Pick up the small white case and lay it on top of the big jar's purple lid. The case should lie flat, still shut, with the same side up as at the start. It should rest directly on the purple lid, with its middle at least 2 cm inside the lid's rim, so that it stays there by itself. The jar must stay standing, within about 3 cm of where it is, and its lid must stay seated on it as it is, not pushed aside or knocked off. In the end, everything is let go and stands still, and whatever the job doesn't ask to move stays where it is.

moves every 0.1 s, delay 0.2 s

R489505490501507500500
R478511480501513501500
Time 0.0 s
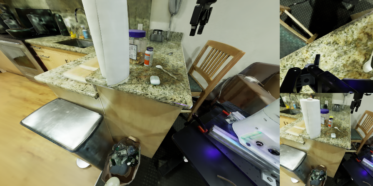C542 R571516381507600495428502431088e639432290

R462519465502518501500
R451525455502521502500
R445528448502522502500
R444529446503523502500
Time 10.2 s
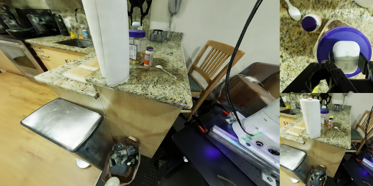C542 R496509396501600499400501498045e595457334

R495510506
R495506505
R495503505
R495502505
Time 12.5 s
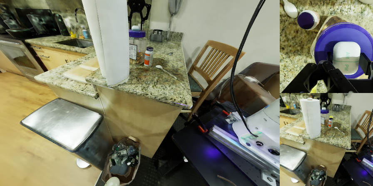C542 R495514398500600500400500498057e595457335

R499469501500501501516
R501456500500501501508
R503446498
R505447495
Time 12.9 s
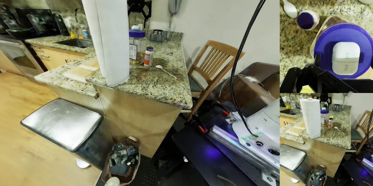C542 R495514398499600500400499498088e595457335

R506452493
R504468494
R502480496
R501488497
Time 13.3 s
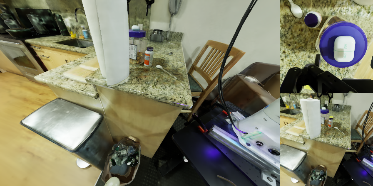C542 R497500397498600501400498498087e595457334

R501491497
R500491498
R500491498
R499491499
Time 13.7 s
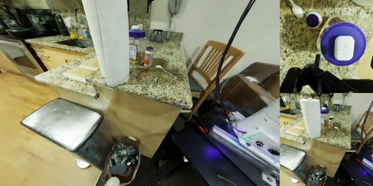C542 R497498396499600500400499498087e594457334

R498490502
R499490504
R500491504
R500494503
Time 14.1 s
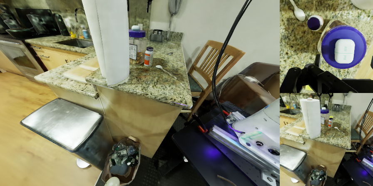C542 R497498395500600499400500498087e593458334

R500498501
hold
hold
hold
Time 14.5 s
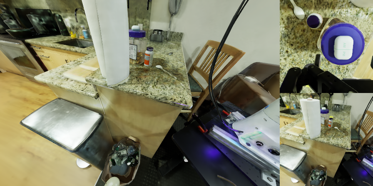C542 R497496396499600500400499498087e593459334

hold
hold
hold
hold
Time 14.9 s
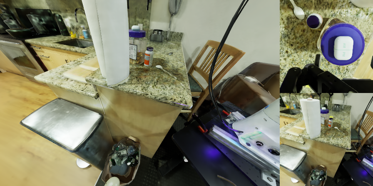C542 R497496396499600500400499498087e592459334

hold
hold
hold
hold
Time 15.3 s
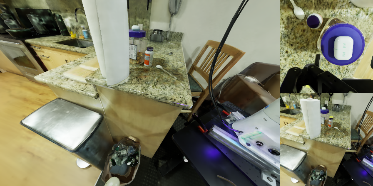C542 R497496396499600500400499498087e592459334

hold
hold
hold
hold
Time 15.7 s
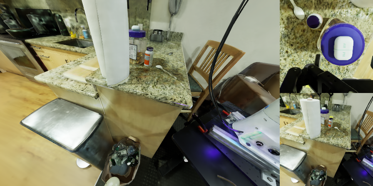C542 R497496396499600499400499498087e592459334

hold
hold
hold
hold
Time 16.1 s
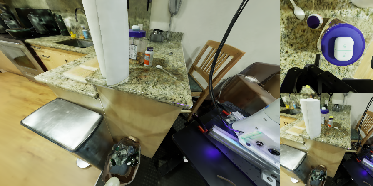C542 R497496396499600499400499498087e592459334

done
